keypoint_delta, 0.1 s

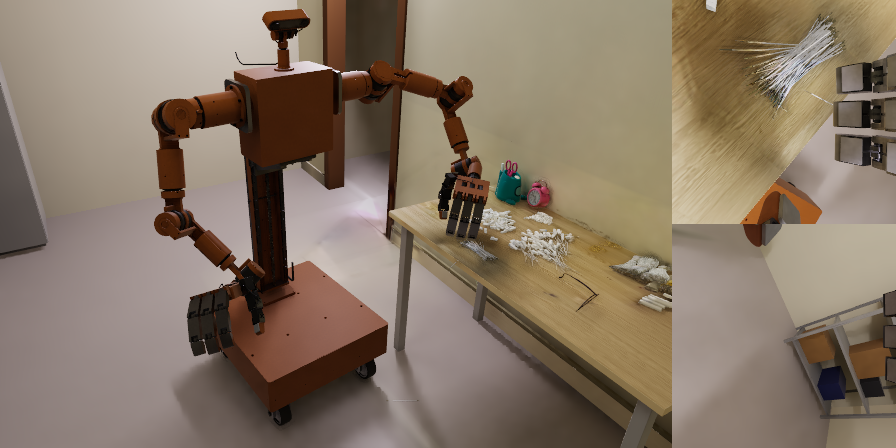R -257 970 1148, 46 80 -39, 70 -6 71, 114, tips -129 -30 147, -226 -162 111, -205 -196 107, -176 -221 95. L 416 899 1692, -18 96 23, 45 29 -84, 69, tips -134 55 132, -161 132 128, -138 161 127, -111 184 116. Base. Camera 987, 0 47 88, 100 0 0

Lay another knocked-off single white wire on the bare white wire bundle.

R500500500t500500500i501500501m500500500r500500500 L489500493488498513511494512t500500500i500500500m500500500r499501500 B500500500
